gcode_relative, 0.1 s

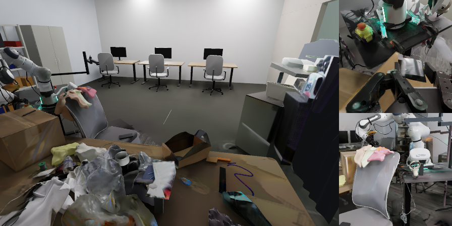R 407 -183 349, -73 38 -56, 49 87 -4, 48. Camera 2252 -27 867, -73 55 -41, 60 80 0

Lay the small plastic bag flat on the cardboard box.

G91 G1 X2.5 Y-5.5 Z-3.4 A0.3 B0.0 C0.3 S37.8
